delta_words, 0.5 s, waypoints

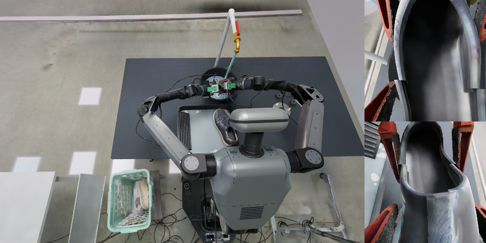R 259 914 591, -78 57 26, -6 -48 87, 67. L 197 935 594, 64 61 48, 14 52 -84, 65. Camera 1166, 0 93 36, 100 0 0

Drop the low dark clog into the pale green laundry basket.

R left 1 up 1 open 25 L left 1 down 3 tipaway 0 close 41
